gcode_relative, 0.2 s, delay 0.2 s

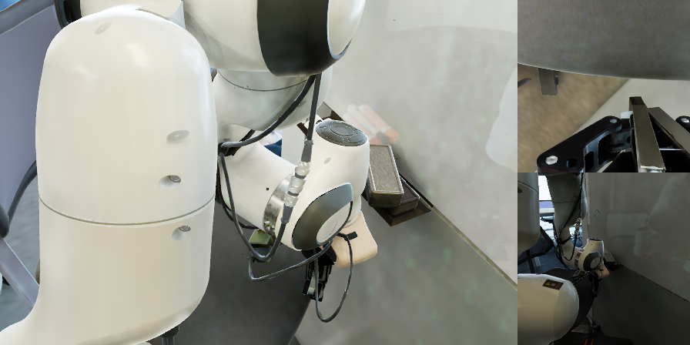R 428 -52 -19, -2 2 -100, 100 1 -2, 0. Camera -151 -167 765, 70 27 -66, 36 -93 0

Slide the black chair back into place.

G91 G1 X0.6 Y-0.5 Z-6.9
